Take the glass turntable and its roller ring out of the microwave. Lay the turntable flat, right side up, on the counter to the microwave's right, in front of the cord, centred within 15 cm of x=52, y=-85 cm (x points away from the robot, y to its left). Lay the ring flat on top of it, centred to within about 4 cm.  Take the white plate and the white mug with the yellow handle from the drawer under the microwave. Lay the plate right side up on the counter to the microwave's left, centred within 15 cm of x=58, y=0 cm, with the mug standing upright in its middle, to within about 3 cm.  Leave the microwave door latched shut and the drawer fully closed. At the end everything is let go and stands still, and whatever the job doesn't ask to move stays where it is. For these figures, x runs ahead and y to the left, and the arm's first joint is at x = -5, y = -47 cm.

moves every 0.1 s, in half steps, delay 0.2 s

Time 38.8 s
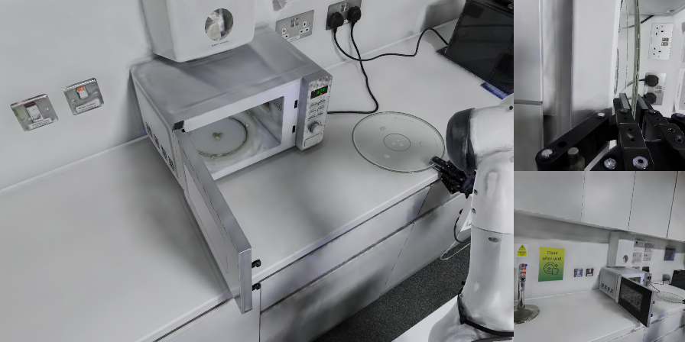C547 R623712461436506577492400502009e604612375

R489524481483500500492
R489524481483500500492
R489524481484498497492
R489524481484498497492
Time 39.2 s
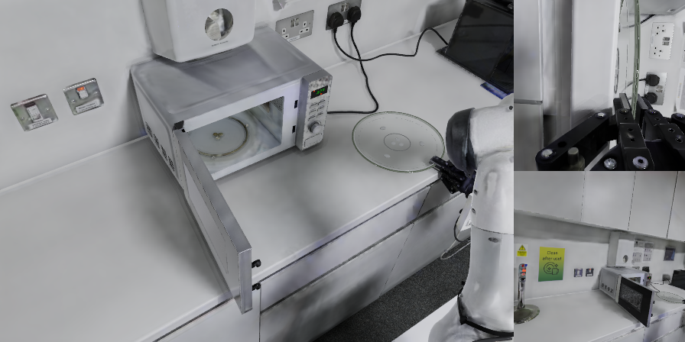C547 R623712461436507577493400503009e603612375

R489524481485498499492
R489524481487498498492
R489524481487498498492
R489510481487498498492
R487498481487498498492
R488496479487498498516
R489494476487498498516
R506492457487498500516
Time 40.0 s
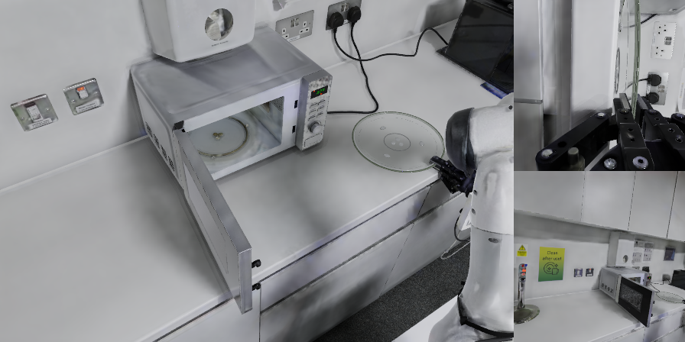C547 R623712461436509577492400504009e603612374

R522500437487498500508
R541506413487500500500
R550504399490500502500
R537504410491500503500
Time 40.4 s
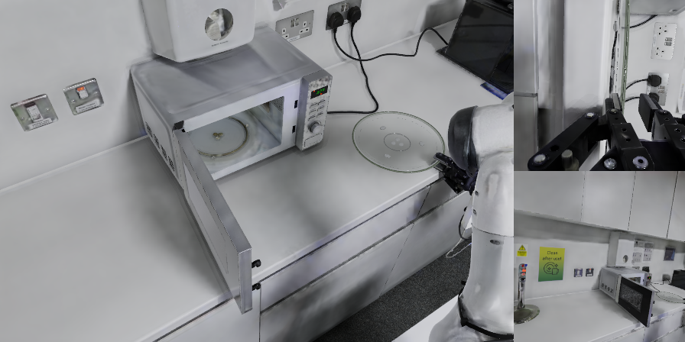C547 R626710459436511576490401506025e604610373

R499484415499496498500
R459464421507490489500
R420454438511488483500
R398448452514488480500
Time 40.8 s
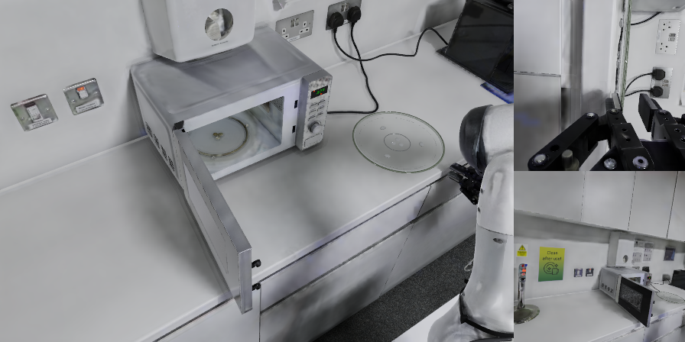C547 R633711450437513576487401507025e606608370

R385452463513488478500
R404464465507490485500
R407470466507490485500
R407474466509490484500
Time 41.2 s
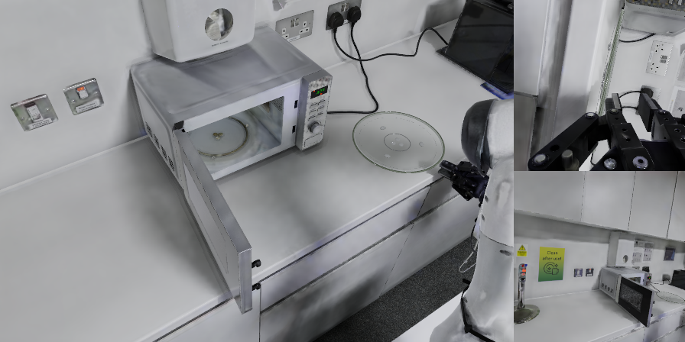C547 R620704449434514574477403497025e602601363

R399476467511490479500
R416482467507492485500
R413482470509492484500
R409484473511492483500
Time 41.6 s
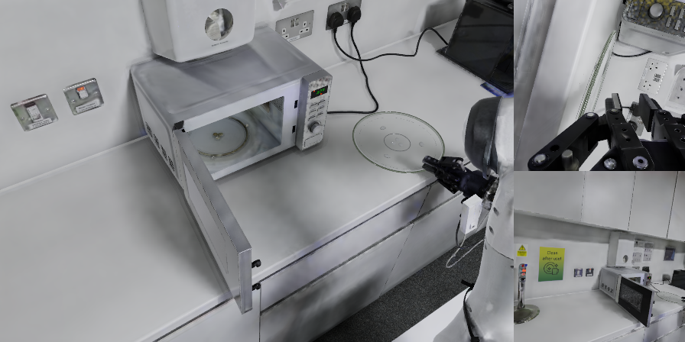C547 R609701449432516572468406490025e599595356

R400486477512490481500
R417490477508494487500
R413492478508494487500
R410492481509494484500
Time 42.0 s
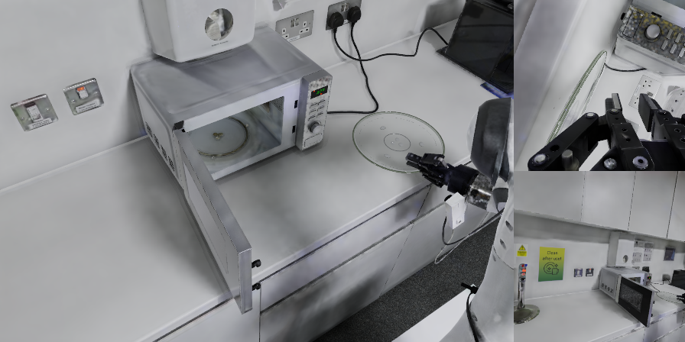C547 R597699450430518569460410483025e597591349

R400494483512492481500
R416496479510494486500
R415496478509492484500
R415498478508492482500
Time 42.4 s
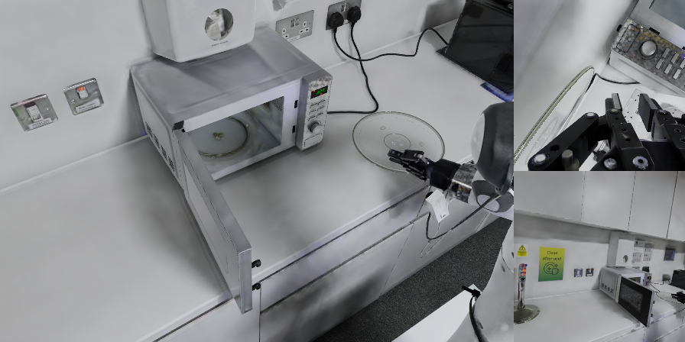C547 R585697452429520567453415475025e596589345

R406496481510492480500
R422496477507494485500
R419496476507492485500
R420496478508492482500
